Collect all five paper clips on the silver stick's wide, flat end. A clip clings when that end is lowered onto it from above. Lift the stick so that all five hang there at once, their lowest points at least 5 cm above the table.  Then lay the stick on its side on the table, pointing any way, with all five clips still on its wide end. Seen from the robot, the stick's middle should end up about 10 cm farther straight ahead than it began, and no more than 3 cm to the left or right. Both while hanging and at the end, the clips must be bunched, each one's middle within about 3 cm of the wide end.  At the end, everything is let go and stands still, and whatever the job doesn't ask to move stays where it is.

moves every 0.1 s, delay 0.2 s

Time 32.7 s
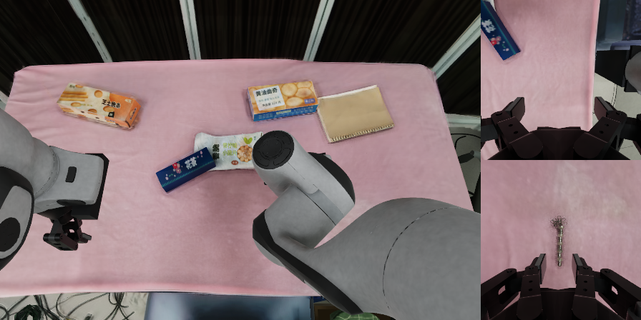C567 R542690305532595503509500400034e552550223 L434642284499600497500497400085e431556168

hold
hold
hold
hold
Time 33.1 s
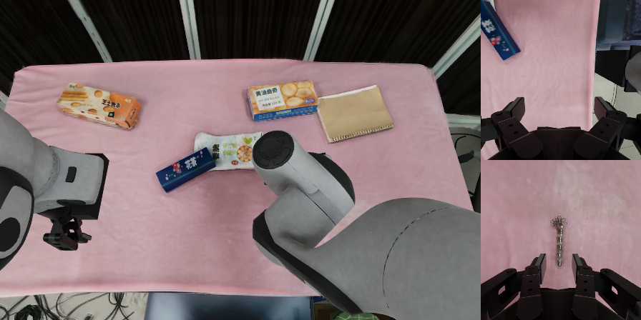C567 R542690305532595503509500400034e552550223 L434642284499600497500497400085e431556168

done
